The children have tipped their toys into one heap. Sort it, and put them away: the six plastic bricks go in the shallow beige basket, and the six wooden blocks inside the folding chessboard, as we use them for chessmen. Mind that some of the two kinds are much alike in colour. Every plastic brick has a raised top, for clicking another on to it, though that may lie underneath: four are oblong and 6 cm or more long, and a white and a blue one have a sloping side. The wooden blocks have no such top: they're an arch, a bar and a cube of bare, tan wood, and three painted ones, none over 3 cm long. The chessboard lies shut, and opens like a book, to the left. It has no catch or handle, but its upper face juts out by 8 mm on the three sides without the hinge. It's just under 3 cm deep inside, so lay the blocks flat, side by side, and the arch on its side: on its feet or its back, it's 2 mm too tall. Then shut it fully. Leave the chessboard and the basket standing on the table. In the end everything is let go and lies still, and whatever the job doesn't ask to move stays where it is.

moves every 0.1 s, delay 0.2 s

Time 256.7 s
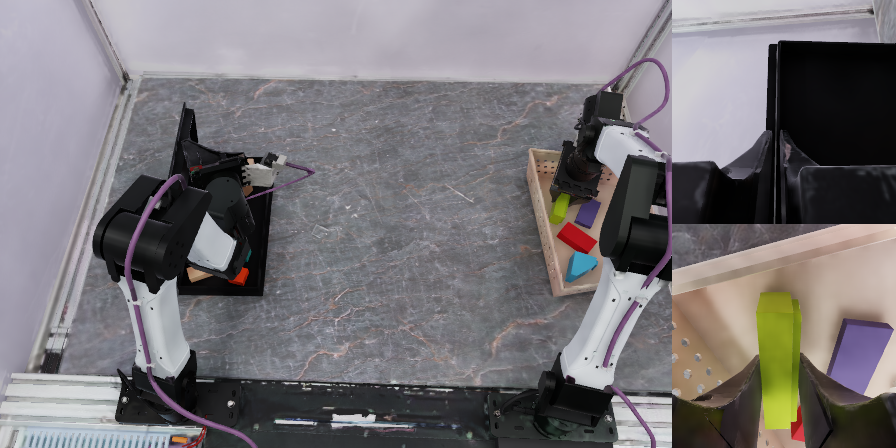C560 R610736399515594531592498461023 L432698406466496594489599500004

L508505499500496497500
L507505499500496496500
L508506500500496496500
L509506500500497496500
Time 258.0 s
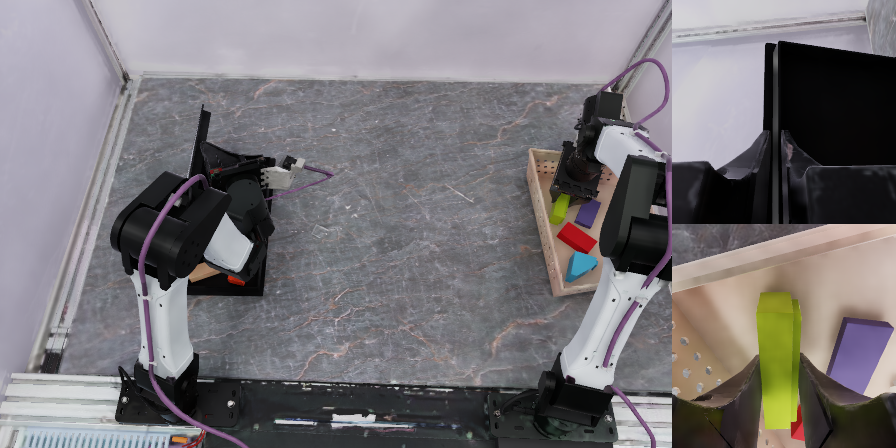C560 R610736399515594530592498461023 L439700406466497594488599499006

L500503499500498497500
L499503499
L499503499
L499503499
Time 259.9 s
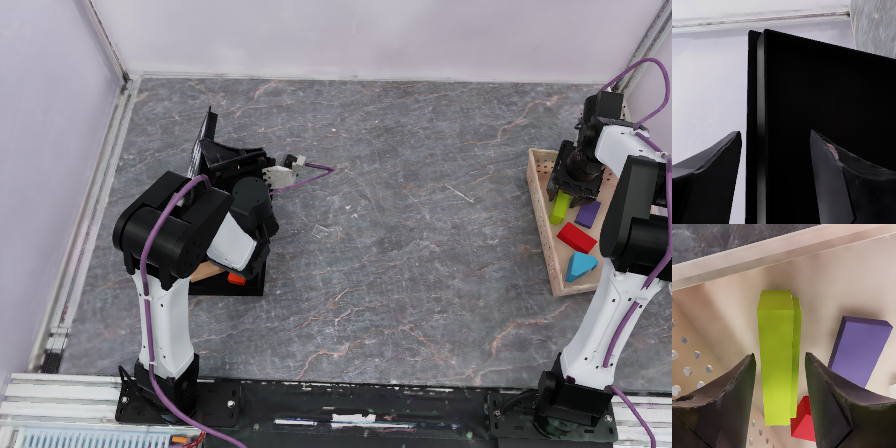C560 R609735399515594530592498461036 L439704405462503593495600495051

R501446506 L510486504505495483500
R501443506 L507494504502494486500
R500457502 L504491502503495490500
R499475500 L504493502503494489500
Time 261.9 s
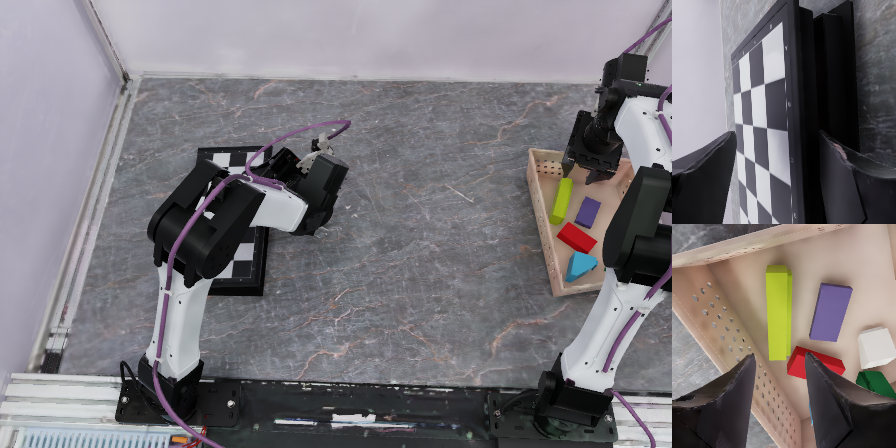C560 R610715399515594531592498461036 L457727405446536576551586495055

L525474505503500498500
L528464505502500492500
L527458504501499488500
L518463501499499489500
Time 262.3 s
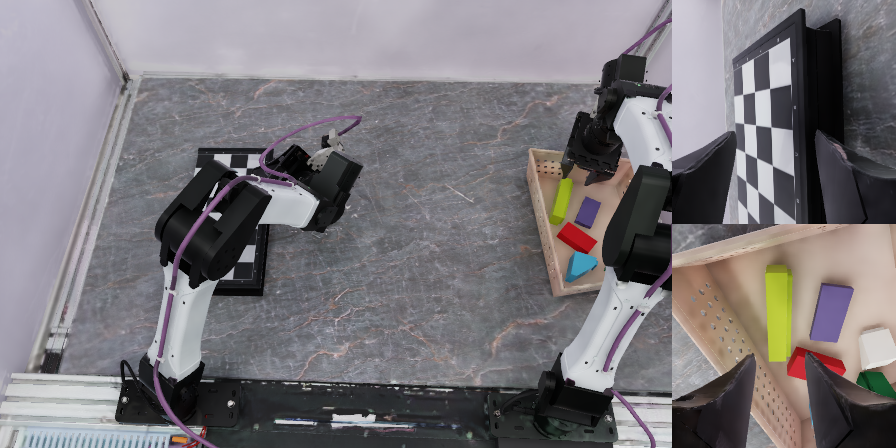C560 R610716399515594531592498461036 L464723406448537577554584497055

L511463498498500489500
L506464497497501489500
L505462498498502490500
L506462501499502490500
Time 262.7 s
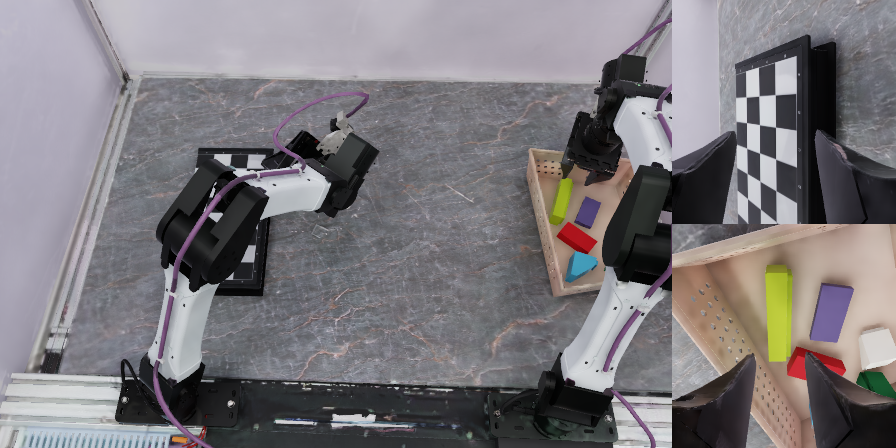C560 R610716399515594531592498461036 L468718406448541575561580498055

L505464502500502491500
L504468502500502492500
L504470502500503493500
L504470502501503493500
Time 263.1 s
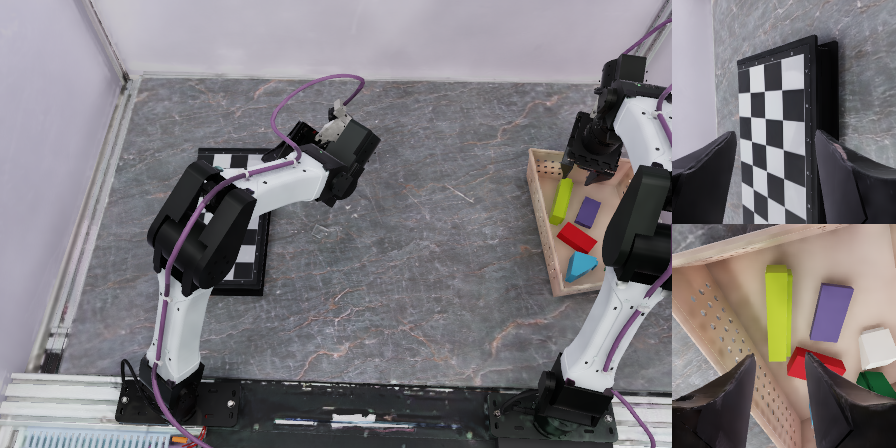C560 R610716399515594531592498461036 L470713406451547573566575497055

L504468504502503493500
L504467504502502493500
L503470505503502494500
L502473505503502495500
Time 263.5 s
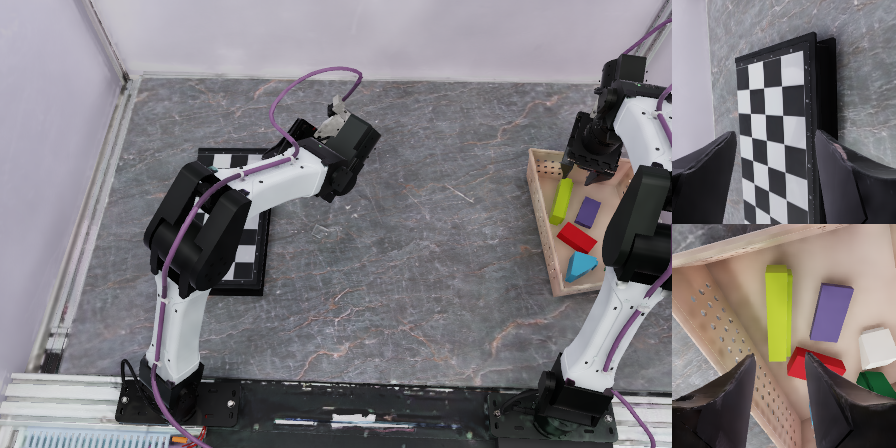C560 R610716399515594531592498461036 L470711405452550572568573495055

L501476504502503496500
L501477504502503496500
L501476504502503496500
L500477505503502497500
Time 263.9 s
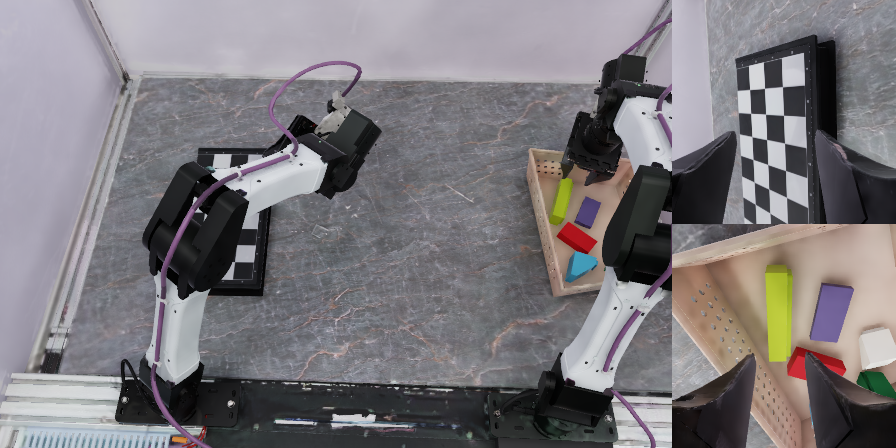C560 R610716399515594531592498461036 L471709405453551572570572495055

L499483505502502498500
L498493503
L499503501
L500506501
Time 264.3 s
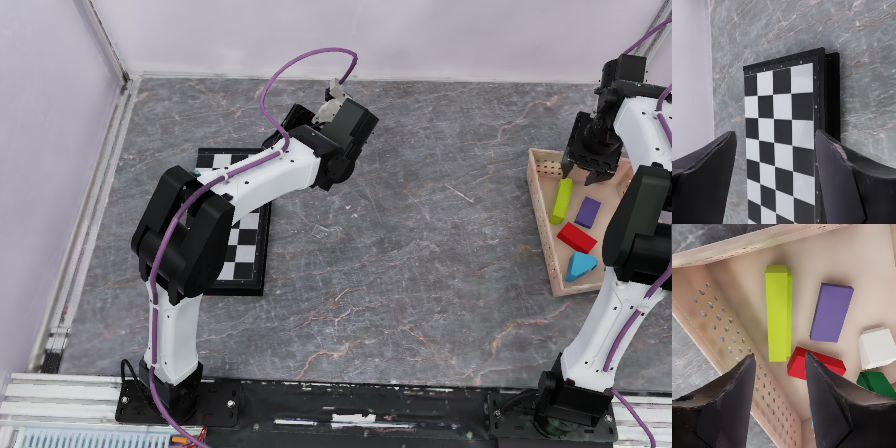C560 R610716399515594531592498461036 L471703406457550575573568496055

L501505500
L501505500
L501505500
L501505500
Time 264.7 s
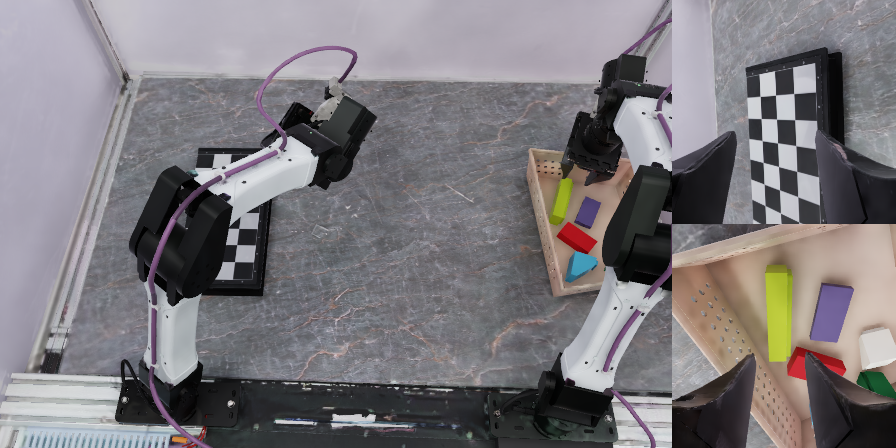C560 R610716399515594531592498461036 L471702406457551575572569495055

L501505500
L501505500
L501505500
L500505500
L500505500
L500504499
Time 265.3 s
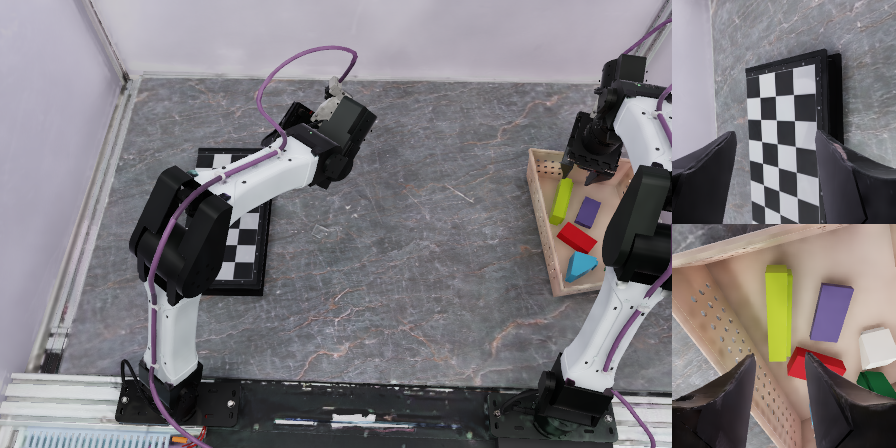C560 R610716399515594531592498461036 L471702406457551575573569495055

L499503499
L499501499
hold
hold
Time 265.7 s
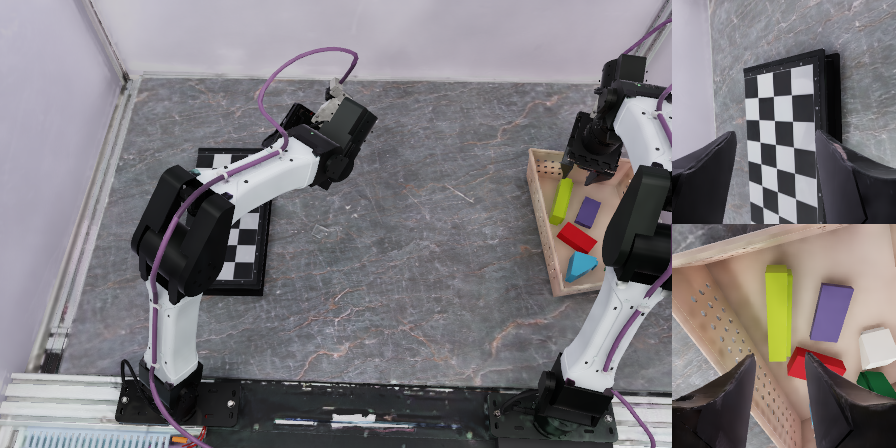C560 R610716399515594531592498461036 L471703406457551575572569495055

hold
hold
hold
hold
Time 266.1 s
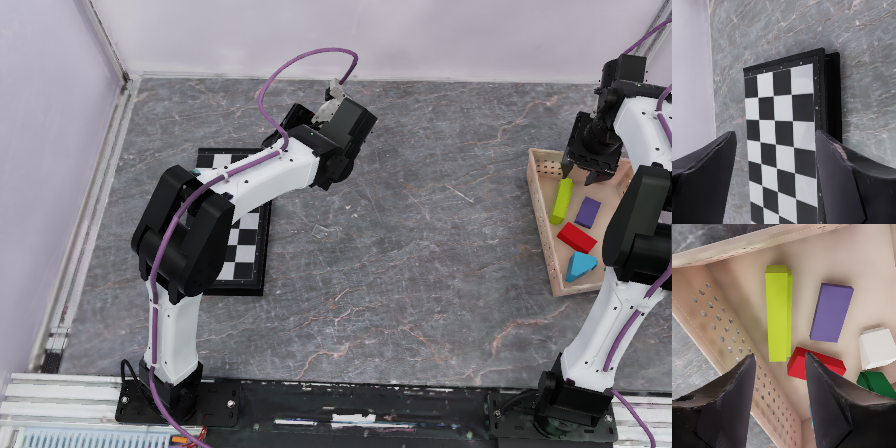C560 R610716399515594531592498461036 L471703406457551574572569495055

hold
hold
hold
hold
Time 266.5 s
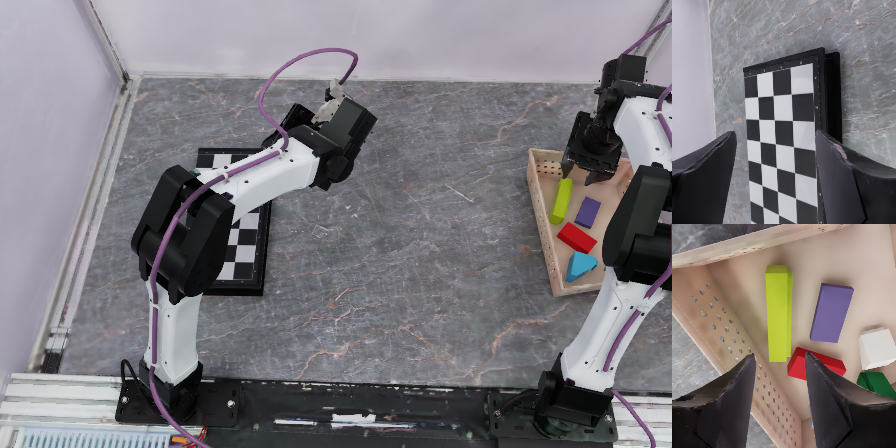C560 R610716399515594531592498461036 L471704406457551574572569495055

hold
hold
hold
hold
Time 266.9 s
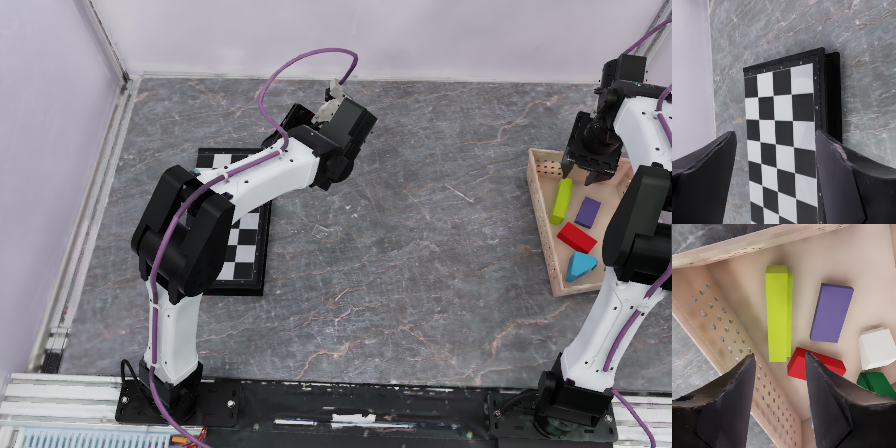C560 R610716399515594531592498461036 L471704406457551574572569495055

done
